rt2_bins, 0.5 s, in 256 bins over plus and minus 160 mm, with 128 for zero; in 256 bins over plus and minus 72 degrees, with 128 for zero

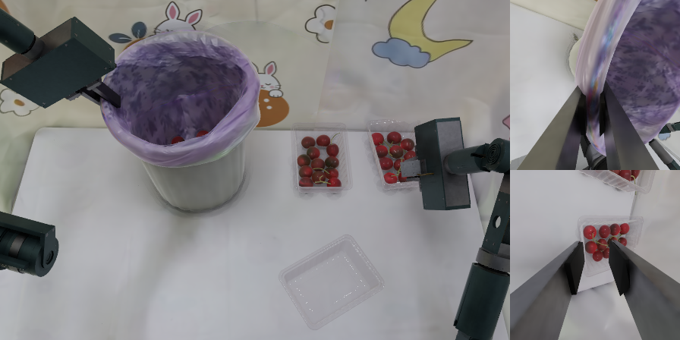R 560 -297 123, 42 13 -90, 88 18 44, 26. L 555 265 277, 12 -46 -88, 23 -85 48, 8. Camera 63 -33 942, 49 5 -87, 10 -100 0

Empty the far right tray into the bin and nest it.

0 125 111 119 125 129 130 174 128 128 128 128 128 128 245
